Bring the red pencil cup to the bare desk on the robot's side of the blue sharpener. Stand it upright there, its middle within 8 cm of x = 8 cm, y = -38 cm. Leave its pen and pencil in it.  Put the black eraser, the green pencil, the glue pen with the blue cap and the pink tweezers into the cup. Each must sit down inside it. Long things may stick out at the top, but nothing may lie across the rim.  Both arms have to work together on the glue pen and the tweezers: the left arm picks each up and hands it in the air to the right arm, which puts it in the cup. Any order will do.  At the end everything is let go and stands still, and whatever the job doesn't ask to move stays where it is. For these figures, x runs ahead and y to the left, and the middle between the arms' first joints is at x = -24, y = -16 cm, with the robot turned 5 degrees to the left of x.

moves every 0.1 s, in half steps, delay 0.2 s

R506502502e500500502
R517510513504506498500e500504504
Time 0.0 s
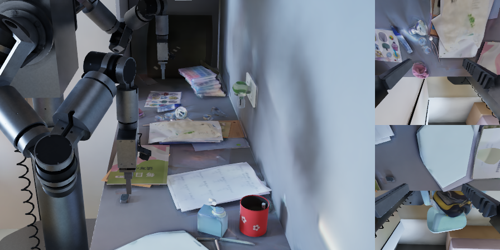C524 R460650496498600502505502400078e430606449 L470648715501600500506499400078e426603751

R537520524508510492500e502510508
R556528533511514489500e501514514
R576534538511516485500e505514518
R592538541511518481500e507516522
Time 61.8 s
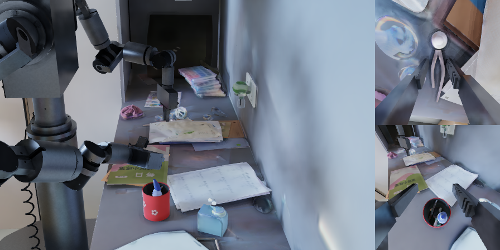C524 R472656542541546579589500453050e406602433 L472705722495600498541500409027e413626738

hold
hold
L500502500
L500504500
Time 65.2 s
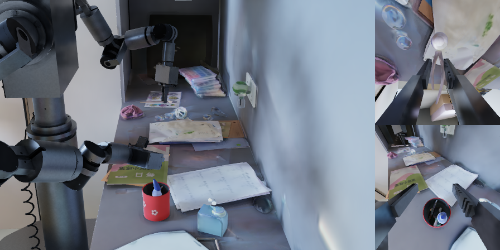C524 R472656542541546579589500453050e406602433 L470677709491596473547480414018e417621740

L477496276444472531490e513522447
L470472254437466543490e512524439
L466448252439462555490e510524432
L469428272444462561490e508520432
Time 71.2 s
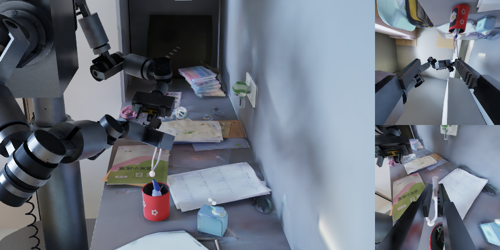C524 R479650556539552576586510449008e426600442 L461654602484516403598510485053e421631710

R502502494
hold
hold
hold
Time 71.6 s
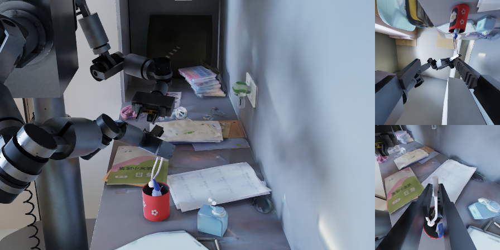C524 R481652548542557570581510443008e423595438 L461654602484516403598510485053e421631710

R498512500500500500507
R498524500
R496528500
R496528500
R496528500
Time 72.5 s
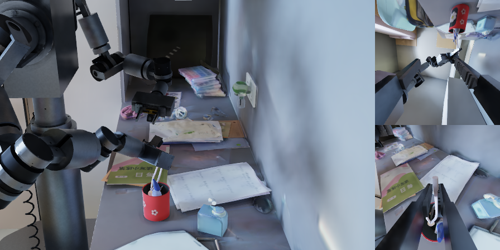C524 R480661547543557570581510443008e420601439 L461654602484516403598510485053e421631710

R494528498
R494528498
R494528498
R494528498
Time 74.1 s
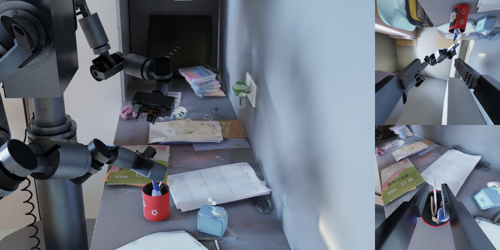C524 R475662541543555572582509444037e412602436 L461654602484516403598510485053e421631710

R491432512507482478500
R496462508505490488500
R498490500
hold
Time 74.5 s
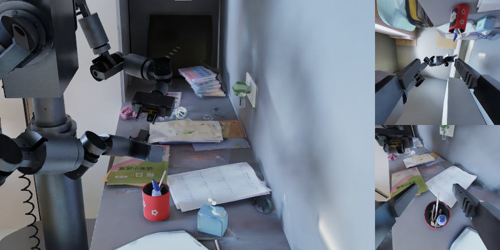C524 R473650543541547578588501453050e409598432 L461654602484516403598510485053e421631710

hold
hold
hold
hold
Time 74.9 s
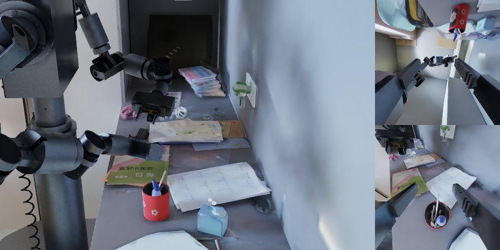C524 R472650542541546579589500454050e408597432 L461654602484516403598510485053e421631710

hold
hold
hold
hold
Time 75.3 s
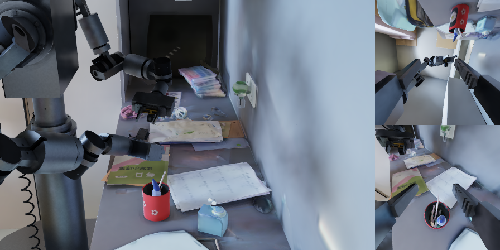C524 R472650542541546579589500454050e408597432 L461653602484516403598510485053e421631710

hold
hold
hold
hold
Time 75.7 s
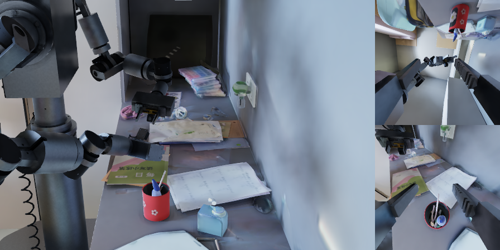C524 R472650542541546579589500454050e408597432 L461653602484516403598510485053e421631710

hold
hold
hold
hold
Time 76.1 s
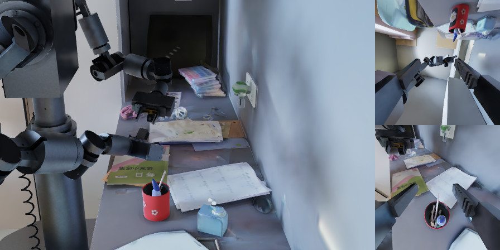C524 R472650542541546579589500454050e408597432 L461653602484516403598510485053e421631710

done
